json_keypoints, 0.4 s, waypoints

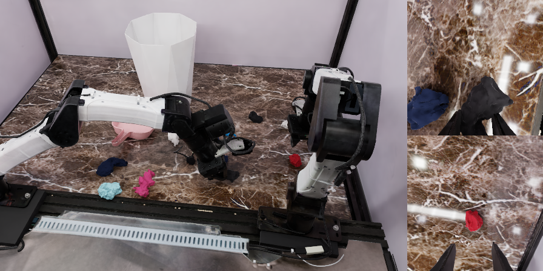R 224 -412 87, 16 3 -99, 16 -99 0, 42. L 131 -196 41, 12 -42 -90, -97 -23 -2, 34. Camera -486 -221 767, 72 9 -69, 12 -99 0
{"right": {"points": [204.4, -416.0, 205.6, 218.9, -381.7, 87.4, 229.1, -442.7, 87.2]}, "left": {"points": [116.6, -145.1, 148.8, 104.5, -201.9, 40.4, 156.7, -189.5, 41.3]}}

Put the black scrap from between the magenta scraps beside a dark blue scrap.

{"right": {"points": [204.4, -416.0, 205.8, 218.9, -381.4, 87.6, 229.1, -443.1, 87.3]}, "left": {"points": [115.0, -156.4, 132.2, 102.2, -216.5, 26.6, 147.9, -208.6, 26.8]}}
